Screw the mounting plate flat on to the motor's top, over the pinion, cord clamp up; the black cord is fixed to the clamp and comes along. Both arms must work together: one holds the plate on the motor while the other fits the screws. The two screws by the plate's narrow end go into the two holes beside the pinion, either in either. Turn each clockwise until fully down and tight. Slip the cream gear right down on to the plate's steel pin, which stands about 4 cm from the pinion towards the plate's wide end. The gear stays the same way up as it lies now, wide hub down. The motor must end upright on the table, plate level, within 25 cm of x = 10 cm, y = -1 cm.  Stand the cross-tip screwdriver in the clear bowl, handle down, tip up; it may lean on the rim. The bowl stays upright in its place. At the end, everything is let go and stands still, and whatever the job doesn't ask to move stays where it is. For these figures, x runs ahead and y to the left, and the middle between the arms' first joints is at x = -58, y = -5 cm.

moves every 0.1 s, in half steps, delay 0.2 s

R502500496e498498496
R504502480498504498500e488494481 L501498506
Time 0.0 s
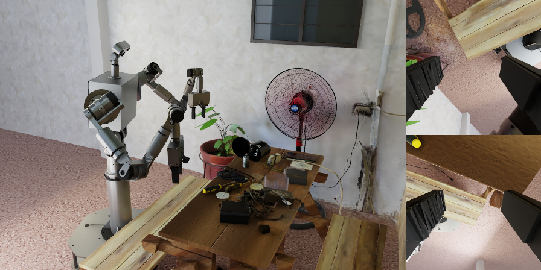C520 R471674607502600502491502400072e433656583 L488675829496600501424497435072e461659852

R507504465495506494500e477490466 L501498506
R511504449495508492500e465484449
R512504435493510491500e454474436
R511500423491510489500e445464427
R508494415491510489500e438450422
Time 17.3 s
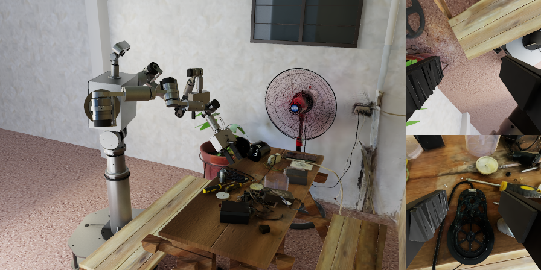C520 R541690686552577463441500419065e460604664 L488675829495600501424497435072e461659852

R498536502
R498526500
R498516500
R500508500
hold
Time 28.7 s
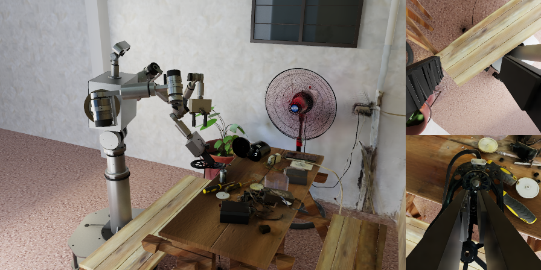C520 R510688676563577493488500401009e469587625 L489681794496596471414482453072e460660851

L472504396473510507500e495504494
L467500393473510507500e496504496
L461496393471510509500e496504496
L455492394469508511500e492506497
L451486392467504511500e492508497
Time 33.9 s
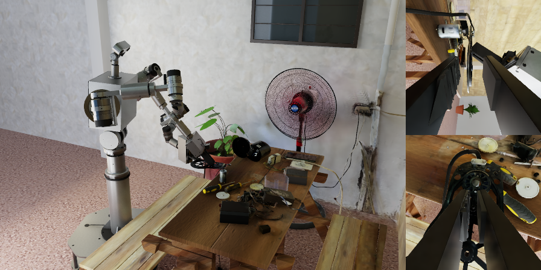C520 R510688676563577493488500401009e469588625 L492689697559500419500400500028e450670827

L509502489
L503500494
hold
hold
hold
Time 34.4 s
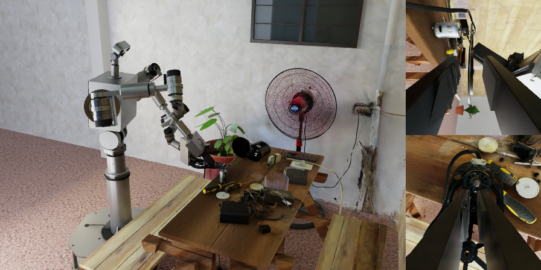C520 R510688676563577493488500401009e469588625 L494690694559500419500400500028e452670823

hold
L505500491
L510502483
L518500474
L521500468498498500500
L519500470
L517500472
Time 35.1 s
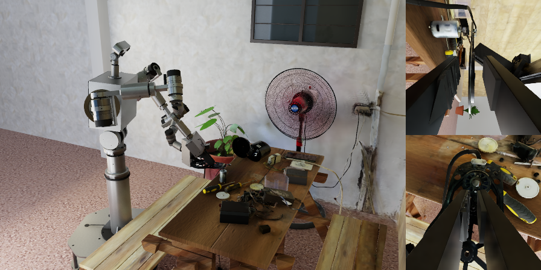C520 R510688676563577493488500401009e469588625 L498690689560500420501400501028e452669818

L512500481
L507500489
L501498494
hold
hold
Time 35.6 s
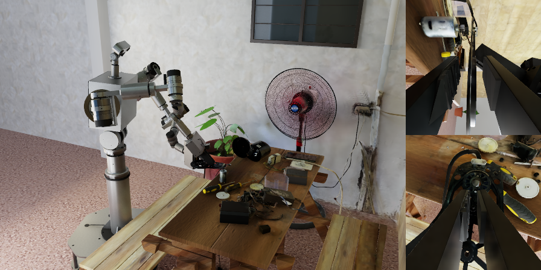C520 R510688676563577493488500401009e469588625 L501690685560499420501400501028e453668812

hold
L500500500500500498495
L500500500500500498495
L500502500500500500490
L500500500500500500495
L500500500500500500491
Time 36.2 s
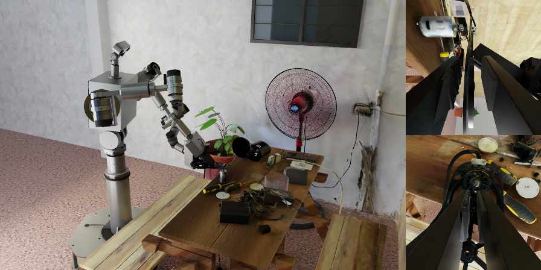C520 R510688676563577493488500401009e469588625 L501690685560499420500400502019e453668812

L500500500500500500495
L500500500500500500494
L500500500500500500495
L500500500500500500495
L500500500500500500495
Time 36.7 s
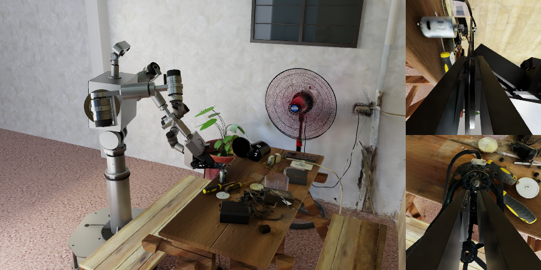C520 R510688676563577493488500401009e469588625 L501690685560499420499400501007e453668812

L500500500500500502495
L500500500500500500495
L500500500500500500495
L500500500500500500505
hold
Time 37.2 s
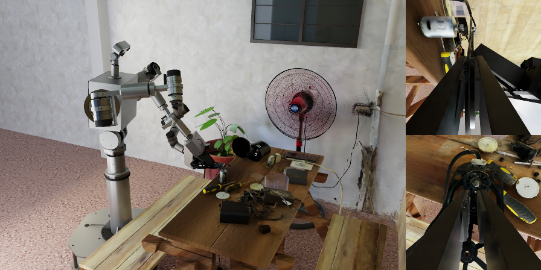C520 R509688676563577493488500401009e469588625 L501690685560499420500400501006e453668812

hold
hold
R500500500500500500514
R500500500500500500513
hold
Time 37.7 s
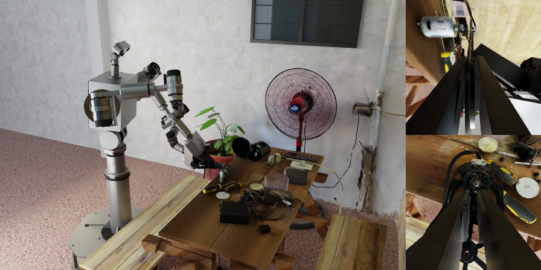C520 R509688676563577493488500401013e469588625 L501690685560499420500400501006e453668812

hold
hold
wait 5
R500492500500500500518
R500484500500500500518
R502478500
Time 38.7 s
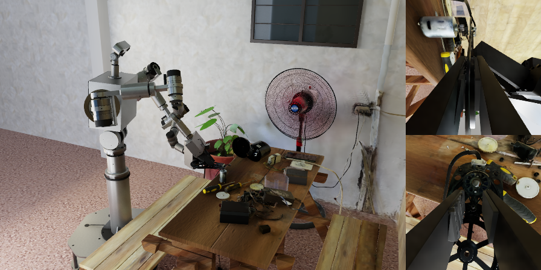C520 R509688676563577493488500401029e469587625 L501690685560499420500400501006e453668812

R504474500
R516480496500500500520
R526486495500500500520
R535488493
R543490492
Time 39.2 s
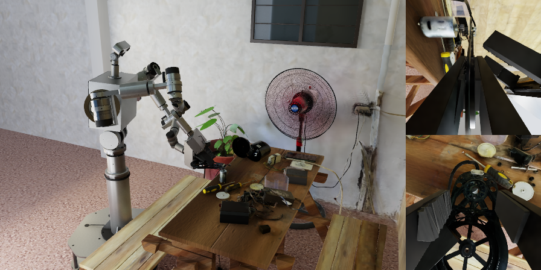C520 R512683675562578493488500401060e469584623 L501690685560499420500400501006e453668812

R537494490
R529494491
R520496494
R512498497
R506500499
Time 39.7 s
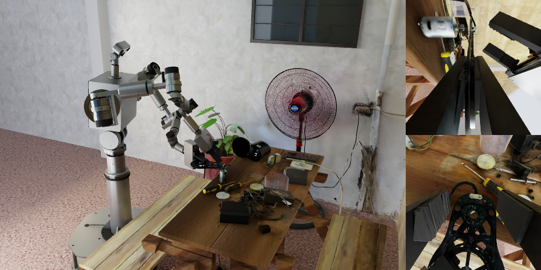C520 R521681674563577493488500401060e468584620 L501690685560499420500400501006e453668812

hold
hold
hold
R500490500
R500480502
R504482502500498500470
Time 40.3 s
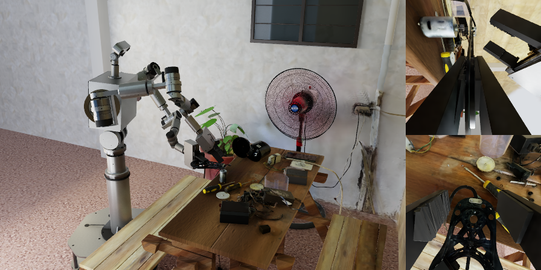C520 R522681673563578493488500401060e468583620 L501690685560499420500400501006e453668812

R511482505500498498469
R527490509502492496492
R542498518501484494500
R565506524499478490500
R583510530501474488500
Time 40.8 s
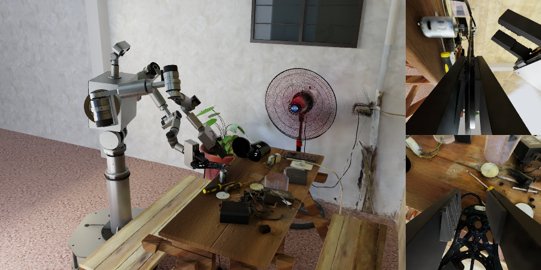C520 R527676677565576498496501400031e468583619 L501690685560499420500400501006e453668812

R589512531501472490500
R592512533501470488500
R583514530501474488500
R575516527501476490500
R562520522501480492500
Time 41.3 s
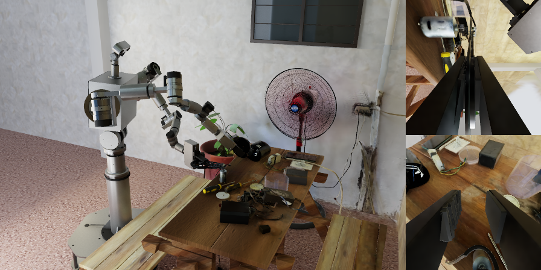C520 R552678686572567518524500403031e469590619 L501690685560499420500400501006e453668812

R552528515501484494500
R537540512500492498500
R525550506
R521562506
R519572506
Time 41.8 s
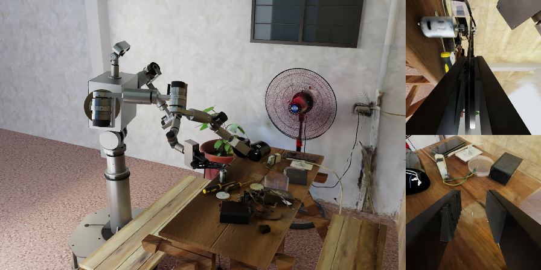C520 R565686691572564527536499407031e470602624 L501690685560499420500400501006e453668812

R515570507
R511560505
R509548505
R506538503
R504526502
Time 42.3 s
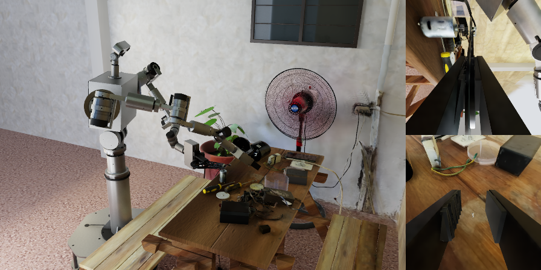C520 R569701692572564527536499407031e469615631 L501690685560499420500400501006e453668812

R502516502
R502508502
hold
hold
hold
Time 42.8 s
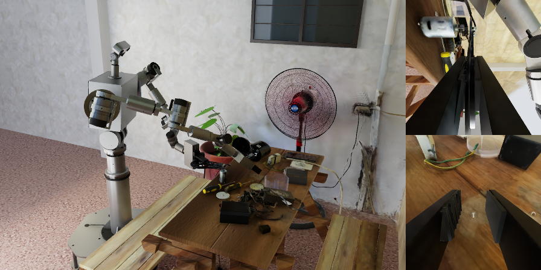C520 R570706693572564527535499406031e467621635 L501690685560499420500400501006e453668812

hold
R500502500500500500487
R500504500500500500487
R500504500
R500504500
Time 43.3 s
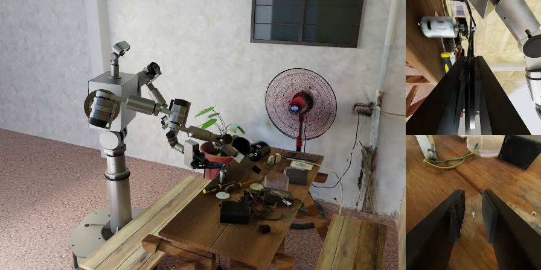C520 R570706693572564527536499407019e467621635 L501690685560499420500400501006e453668812

R500506498
R500506500
R500506500
R500506500
R500504500
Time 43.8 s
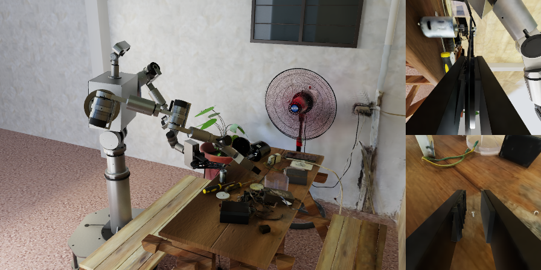C520 R570707693572564527536499407018e467622636 L501690685560499420500400501006e453668812

R500504500
hold
hold
hold
hold
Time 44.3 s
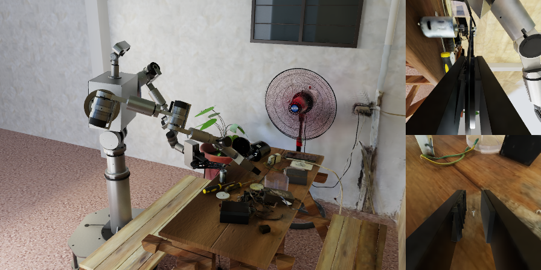C520 R571708693572564527536499407018e467623636 L501690685560499420500400501006e453668812

R500502500
R500504500
R500506500
R500506500
R500504500
R500504500
R500506500
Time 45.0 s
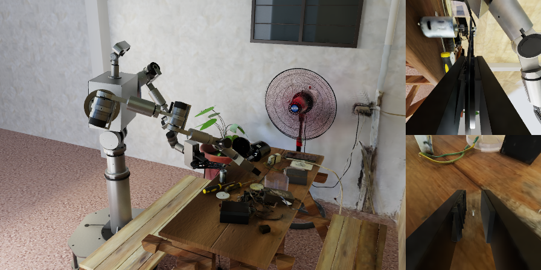C520 R571709693572564527536499407018e466624637 L501690685560499420500400501006e453668812

R500506500
R500504500
R500504500
R500506500
R500506500
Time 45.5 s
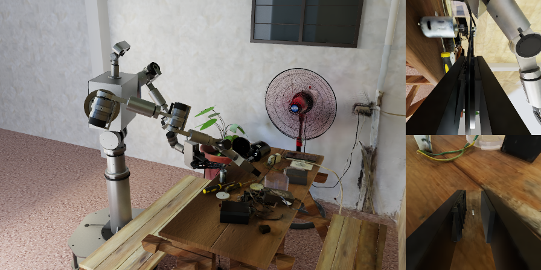C520 R571710693572564527536499407018e466626637 L501690685560499420500400501006e453668812

R498506500
R498506500
R500504500
R500500500
hold
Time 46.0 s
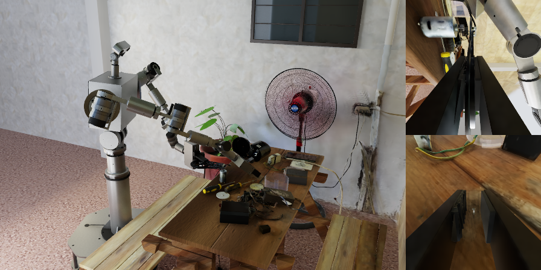C520 R571711693572563527536499407018e465627638 L501690685560499420500400501006e453668812

hold
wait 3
R500498500
R502498500
R504498500
R502500500
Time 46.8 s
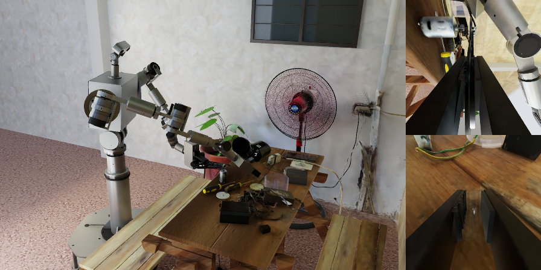C520 R571711693572564527536499407018e465627638 L501690685560499420500400501006e453668812

R500504500
hold
hold
hold
hold
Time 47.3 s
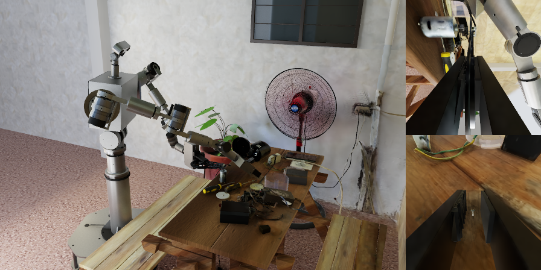C520 R571711693572563527535499406018e465627639 L501690685560499420500400501006e453668812

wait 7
R500498500500500500495
R500498500500500500495
R500500500500500500495
R500500500500500500495
R500500500500500500495
R500500500500500500495
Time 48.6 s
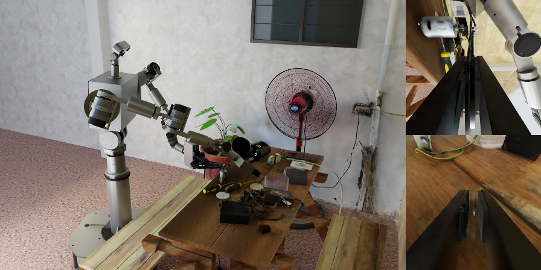C520 R571711693572564527535500406010e465627639 L501690685560499420500400501006e453668812

R500500500500500500495
R500500500500500500495
hold
hold
R500500500500500500508
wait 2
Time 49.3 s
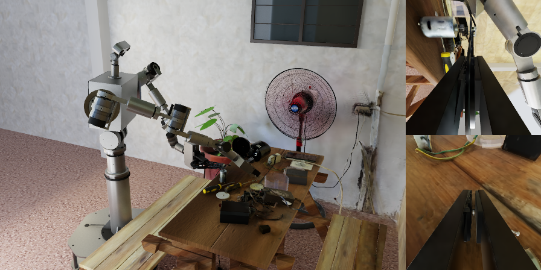C520 R571711693572564527535500406005e465627638 L501690685560499420500400501006e453668812

hold
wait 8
R498490500
R496478498
R492454499
R489438495
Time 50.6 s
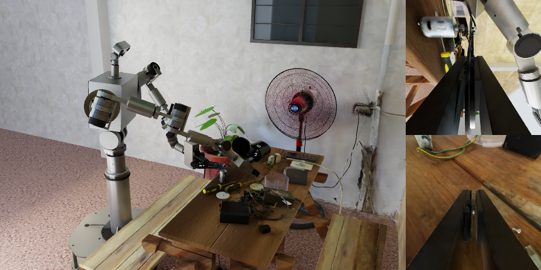C520 R569711693571565527535500406005e466623636 L501690685560499420500400501006e453668812

R492426497
R491428495
R491438491
R488448485
R485462471
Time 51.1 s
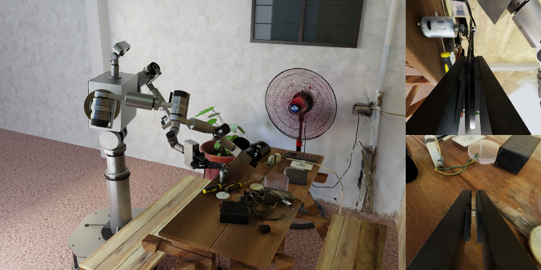C520 R566695691571565527535500406005e470608627 L501690685560499420500400501006e453668812

R482470462
R476482444
R471492428
R470498419
R468498417
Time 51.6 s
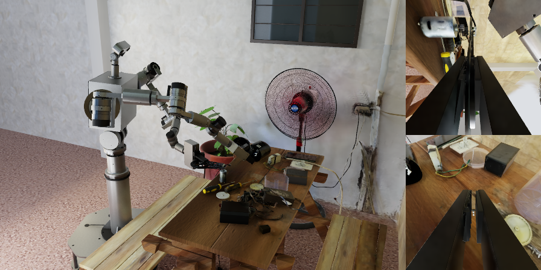C520 R560688679572564527535500407005e469598613 L501690685560499420500400501006e453668812

R468498417
R468500417
R466500415
R465500413
R468500417
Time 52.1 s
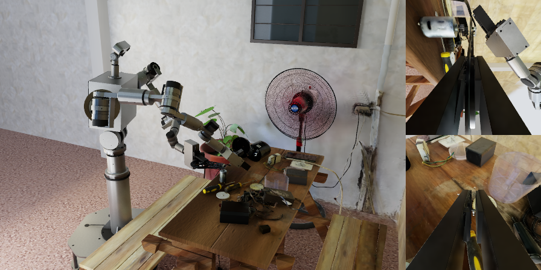C520 R551687657572564527536500407005e463593593 L501690685560499420500400501006e453668812

R468500415
R462502421
R459504426
R451506432
R446508441
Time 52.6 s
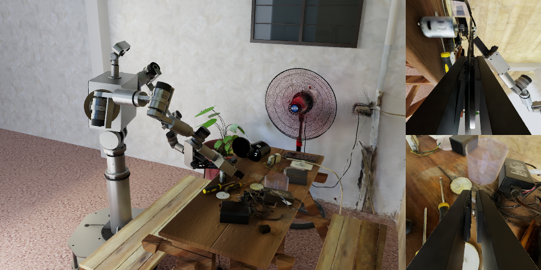C520 R542687637572564527536499407005e453590578 L501690685560499420500400501006e453668812

R437510454
R430512461500498500500
R423516469
R417518474
R416520480
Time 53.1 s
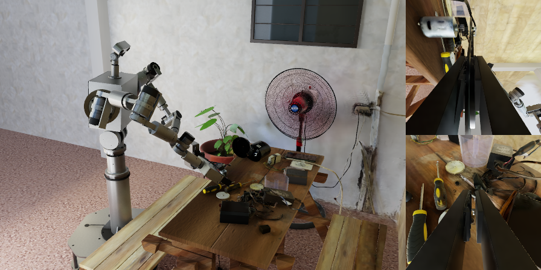C520 R523690624572563528537499407005e439591564 L501690685560499420500400501006e453668812

R418520480500498502500
R426520483
R436520484
R451526491
R465532493500498500500
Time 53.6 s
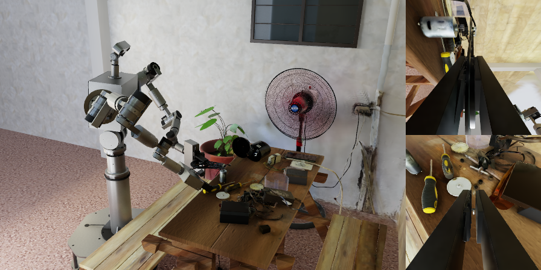C520 R503695619572564529537500407005e431592557 L501690685560499420500400501006e453668812

R480540496
R490548497e523528512
R496544500e525526514
R496540502
R498526502
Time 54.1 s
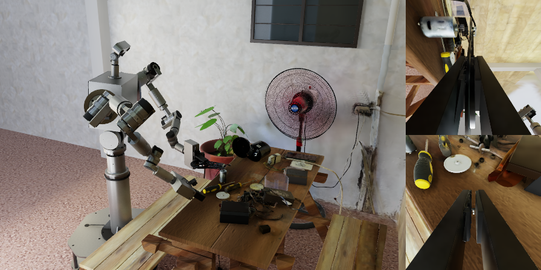C520 R498705617571564529537500407005e432597557 L501690685560499420500400501006e453668812

R498516500
R500506500
hold
hold
hold
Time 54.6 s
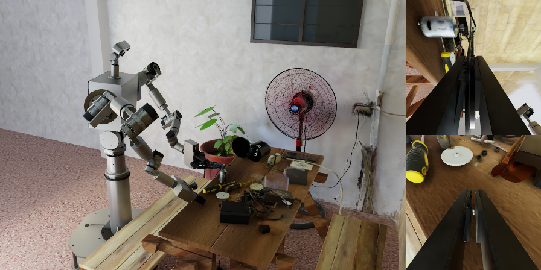C520 R498709618571564529538499408005e434601559 L501690685560499420500400501006e453668812

R500502500
R500504500
R500504500
R500506500
R500506500
R498506500
R500504500
